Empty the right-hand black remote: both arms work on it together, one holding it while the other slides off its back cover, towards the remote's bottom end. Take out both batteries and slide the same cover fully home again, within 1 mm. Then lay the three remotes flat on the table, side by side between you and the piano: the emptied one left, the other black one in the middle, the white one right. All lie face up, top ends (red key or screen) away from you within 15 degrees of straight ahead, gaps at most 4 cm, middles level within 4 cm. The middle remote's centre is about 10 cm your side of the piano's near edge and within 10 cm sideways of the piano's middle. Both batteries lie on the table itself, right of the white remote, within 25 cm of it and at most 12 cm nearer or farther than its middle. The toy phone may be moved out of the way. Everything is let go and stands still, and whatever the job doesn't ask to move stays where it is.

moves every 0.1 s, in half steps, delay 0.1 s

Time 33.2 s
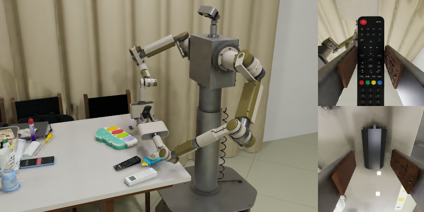C520 R473715722499600501594500535052 L479666671467469589406500465039

R503522503
R502514501
R500506500
hold
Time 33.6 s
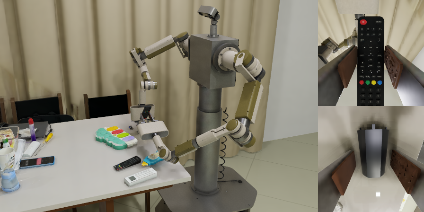C520 R473718723499600501594500535052 L479666671467469589406500465039

hold
hold
R500500500500502500495
R500500500500502500495
R500500500500502500494
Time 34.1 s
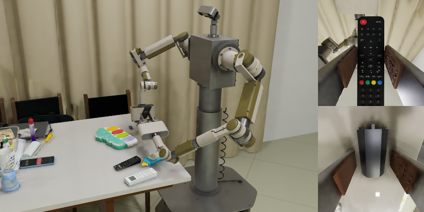C520 R473718723500600501594500535050 L479666671467469589406500465039

R500500500500502500494
R500502500500500500494
R498500499500500500494
R497500501500500500494
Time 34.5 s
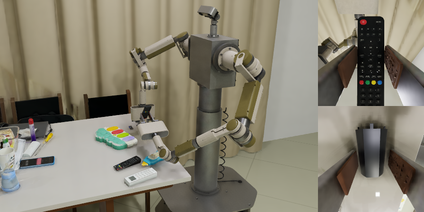C520 R473719723500600501594500535043 L479666671467469589406500465039

R499500502500500500494
R500500500500500500494
R500498500500500500494
R500500500500500500494
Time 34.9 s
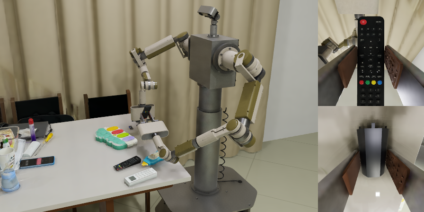C520 R473718723500600501594500535037 L479666671467469589406500465039

R500500500500500500494
R500500500500500500495
R500500500500500500507
hold
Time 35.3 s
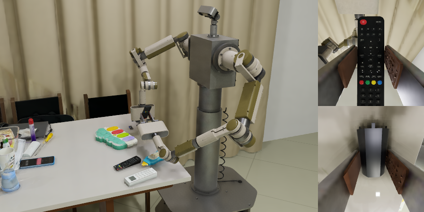C520 R473718723500600501594500535037 L479666671467469589406500465039

hold
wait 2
R500474500
R500448500
R499420480492500499500
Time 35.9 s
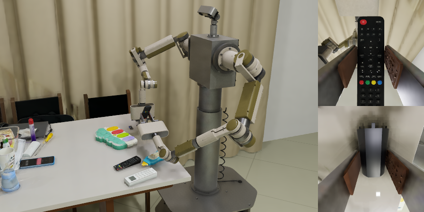C520 R473714723500600501594500534037 L479666671467469589406500465039

R500400466486500497500
R501400445478500492500
R504406427470500489500
R504408422470500489500
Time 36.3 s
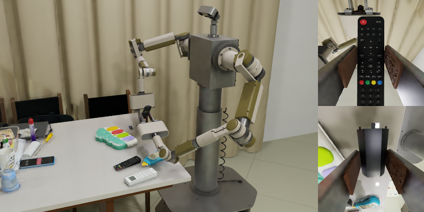C520 R475693711507598484594499534037 L479666671467469589406500465039

R504410422470500489500
R505410423470500489500
R505412425470500489500
R505412423470500489500
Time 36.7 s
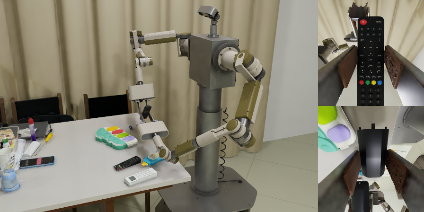C520 R478674693516591461594498535037 L479666671467469589406500465039

R505412423470500489500
R505412423468500488500
R507412424468500488500
R513432419474500490500
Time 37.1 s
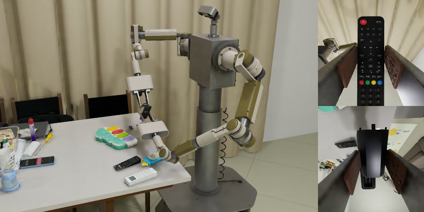C520 R479657678523579443593498535037 L479666671467469589406500465039

R518450413479500492500
R522482431489500496500
R522508448
R512510475
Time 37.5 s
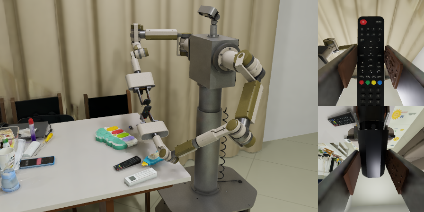C520 R482649662527570433593498536037 L479666671467469589406500465039

R504504495
hold
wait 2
R498510495
R493522489499500497500
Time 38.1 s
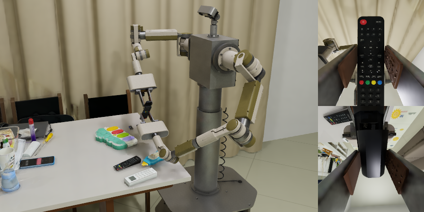C520 R483650660527570434593498535037 L479666671467469589406500465039

R495520490
R503514493
R502506494
hold
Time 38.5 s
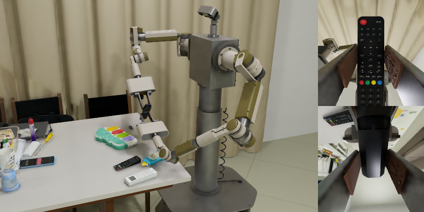C520 R483653658528569433593497536037 L479667670466469589406501465039

hold
hold
R503502503
R504504506
R502504505
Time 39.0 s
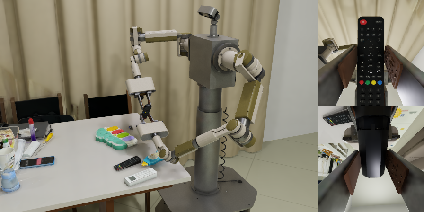C520 R483654658528569433593497536037 L479667670466469589406501465039

R501504503
R499504504
R499504504
R499504504
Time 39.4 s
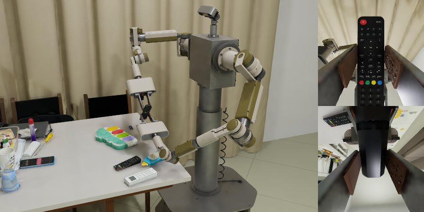C520 R483655659528569433593497536037 L479667670466469589406501465039

R499506502
R500506500
R499504502
R499504504
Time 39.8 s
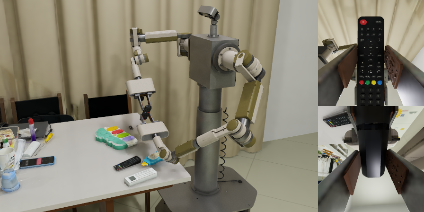C520 R483655659528569433593497535037 L479667670466469589406501465039

R499504504
hold
R499502502
R499504504
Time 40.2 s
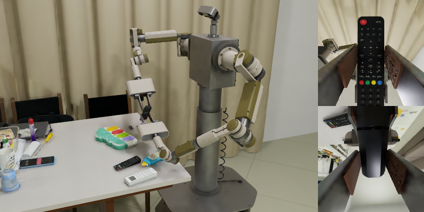C520 R483656660528569433594497535037 L479668670466469589406501465039

R499504504
R497504501
hold
R499500502
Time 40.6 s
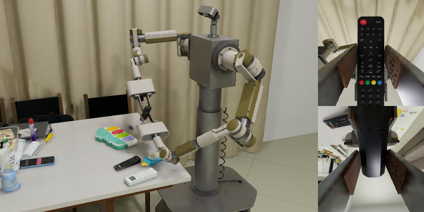C520 R483657660528569433593497535036 L479668670466470589406501465039

hold
hold
hold
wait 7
R500500500500500500514
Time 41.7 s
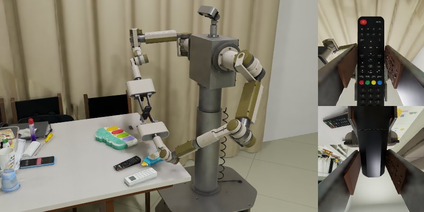C520 R483657660528569433593497536036 L479668670466470589406501465039

R500500500500500500514
hold
hold
hold
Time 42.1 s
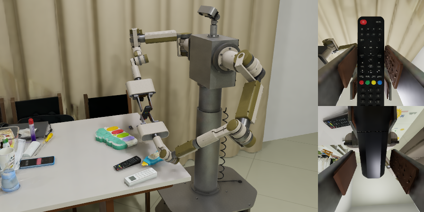C520 R483657660528569433593497536050 L479667670466469589406501465039

hold
R496488511
R492478521
R488476521
R488476521
R493486512
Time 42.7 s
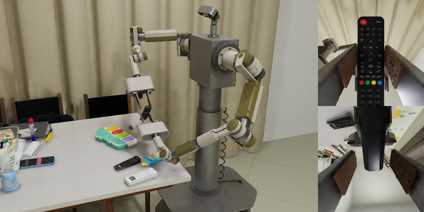C520 R480652665528569433594497535050 L479667670466469589406501465039

R497498503
hold
hold
R492480521
R484462541
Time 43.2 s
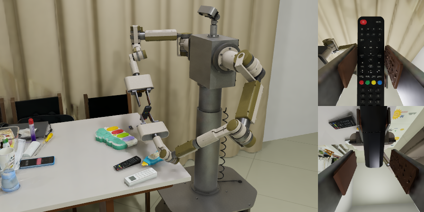C520 R480651666528569433594497535050 L479667670466469589406501465039

R470462574506500502500
R461466603509500505500
R459484615512502507500 L503506503487504506490
R459504619514502508500 L504512508476508512490
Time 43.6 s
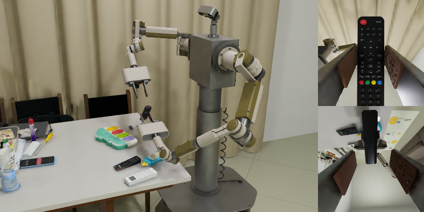C520 R474645684526573437593497536050 L479668671467471590406499466039

R459510619514500508500 L505516508463512518490
R461510620517502506500 L507520511451514522490
R461508620517502506500 L505520508448516523490
R462510623514500508500 L505520508448518525490
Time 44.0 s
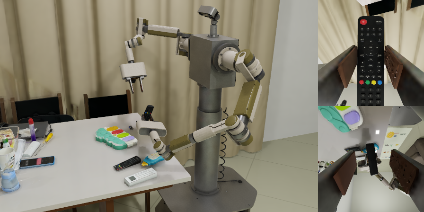C520 R466647710522582447594497535050 L481672673479496598405477479039

R461510620514502508500 L505520510448518525490
R461510620517502506500 L505518510448516523490
R461510620515502506500 L507520511448518525490
R464510619514502508500 L507520509448518525490
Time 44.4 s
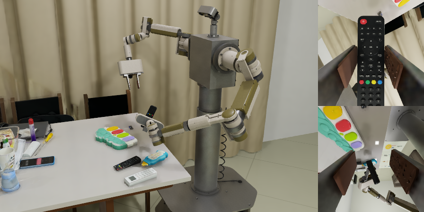C520 R459650737518589458594498535050 L483677676490533594410457505039

R464510619516500508500 L505520510448518525490
R464510617515500506500 L504518512448518525490
R474508586511502504500 L504518512448518523490
R480506563507502505500 L507518511448520525490
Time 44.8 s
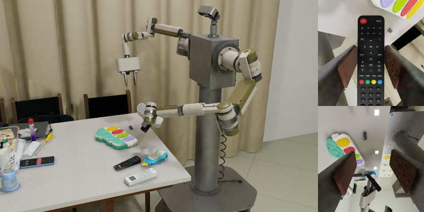C520 R452652762514594468594498535050 L484683678492566575421450536039

R488502532 L506518513448518525490
R497500507 L504518512448518525490
L503516514450520526490
L504516517450520526490
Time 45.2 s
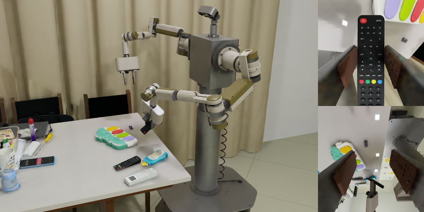C520 R450653768512595470594499535050 L485688679486589544437458565039

L504518517448520525490
L504518517448518525490
L507518520450518524490
L507518522448520523490
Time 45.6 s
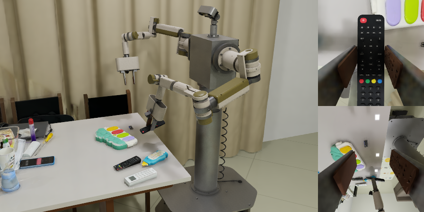C520 R450653768512595470594499535050 L486693680470595503456483588039

L505552521459516519490
L507584522468514516490
L509580510483508506490
L509562510
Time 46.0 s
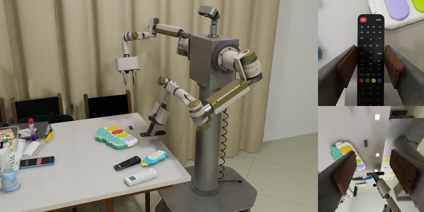C520 R450653768512595470594499535050 L488706684459590484466501594039

L502532501
L502508501
hold
hold
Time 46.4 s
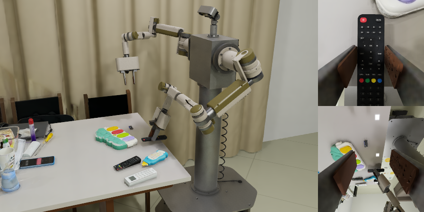C520 R450653768512595470594499535050 L488710683459590484466501594039

L502516501503498499490
L504530501
L504524500
L504514500
L502506501501498498515
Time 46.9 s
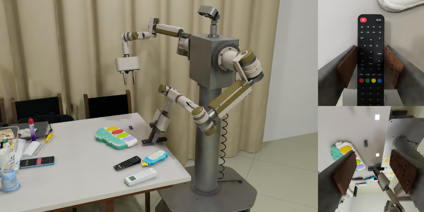C520 R450653768512595470594499535050 L488714684459590485465500594039

L500502500501498498515
L498500499500500500509
hold
hold
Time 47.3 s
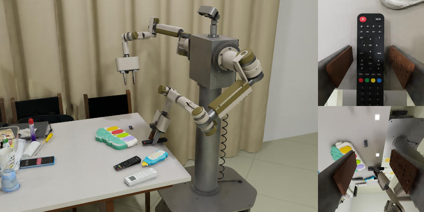C520 R450653768512595470594499535050 L488715684460590485465500594055

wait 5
L501472498
L500442500
L486422475499498502515
L475412448499494502515
L460450412500490500500
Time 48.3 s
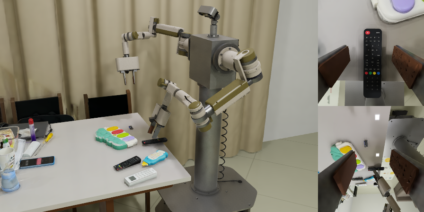C520 R450653768512595470594499535050 L486700679461590484463500593069

L448488389500486500500
L447500380500484500500
L450504378500486500500
L450504378500486500500
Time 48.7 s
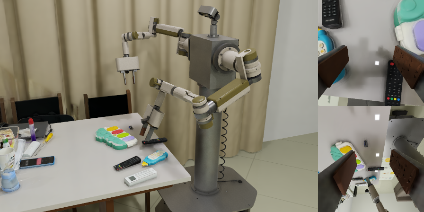C520 R450653768512595470594499535050 L475699655462591481454500589069

L450504377498484499500
L453504382498484499500
L453504386500486500500
L463504411500490500500
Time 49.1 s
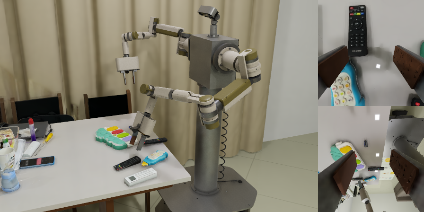C520 R450653768512595470594499535050 L466700633465591477446500584069

L475502437500492500500
L488500470
L496500492
hold
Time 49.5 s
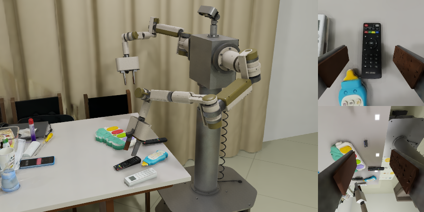C520 R450653768512595470594499535050 L461700622466591475442500581069

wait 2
L494522498
L489544496501502498500
L493560495
L499570497
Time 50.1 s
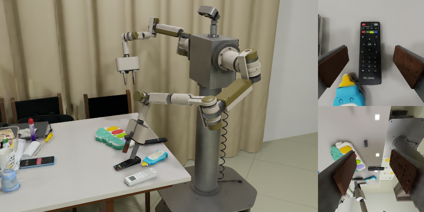C520 R450653768512595470594499535050 L459708621466591476443500582069

L502554501
L502534501
L500516500
L502504501
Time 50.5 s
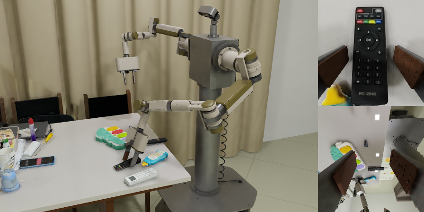C520 R450653768512595470594499535050 L459716621466591476443500582069

hold
hold
L500500500500502500460
L500500500500502500460
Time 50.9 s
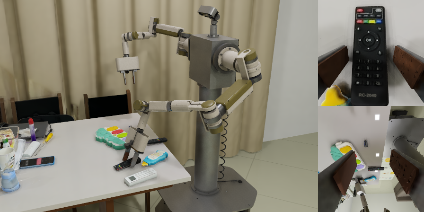C520 R450653768512595470594499535050 L459716621466591476443500582059

L500500500500500500460
L500500500500500500460
L500500500500500500460
L500500500500500500460
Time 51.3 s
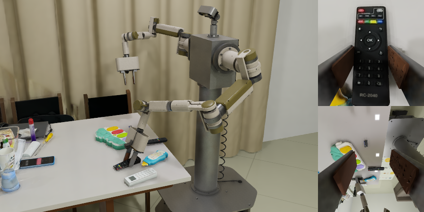C520 R450653768512595470594499535050 L459716621466591476443500582048

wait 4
L500472500
L500446500
L497414501
L499390504
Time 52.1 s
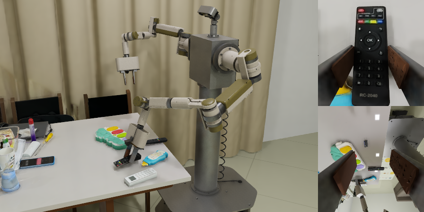C520 R450653768512595470594499535050 L460706622466591477443500582048

L512412543499504502490
L527442583499508502490
L536478608500510500490
L535500616500510500490
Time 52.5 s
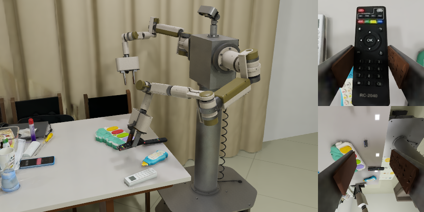C520 R450653768512595470594499535050 L463693633465591477446500584048

L539508617500512500490
L539506617500512500490
L538506619500510500490
L540508620500510500490
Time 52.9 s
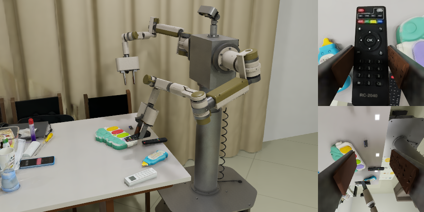C520 R450653768512595470594499535050 L473693660463591479453501588048

L540508620502512501490
L540506620502512501490
L542508621500510500490
L542510621500510500490
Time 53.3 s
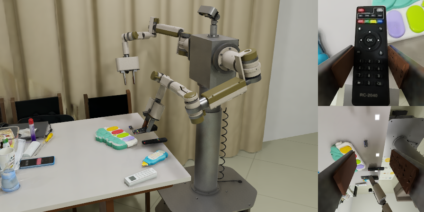C520 R450653768512595470594499535050 L480695682462591482459500591048

L534544598500510500490
L525574576502508501490
L519572541
L510560512
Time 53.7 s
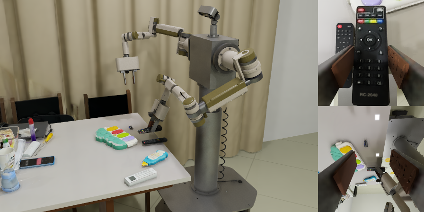C520 R450653768512595470594499535050 L487705701460590485464500593048

L502532501
L503508499
hold
hold
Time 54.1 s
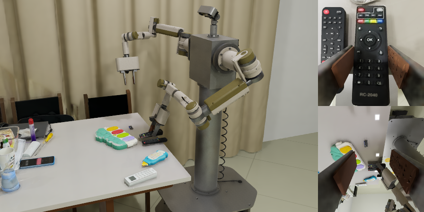C520 R450653768512595470594499535050 L488711701461591485464500593048

L499516502499500497490
L499530502
L502524501
L504514501
L502506501499500497515
